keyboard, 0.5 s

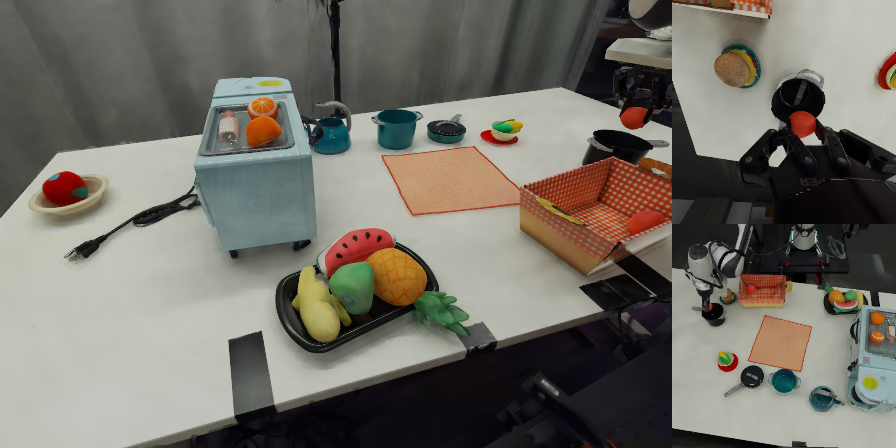R 670 296 735, 18 98 10, -50 0 86, 44. Camera 437, -2 63 78, 100 3 0

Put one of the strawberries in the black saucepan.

> d2 f33 w4 q1 x40
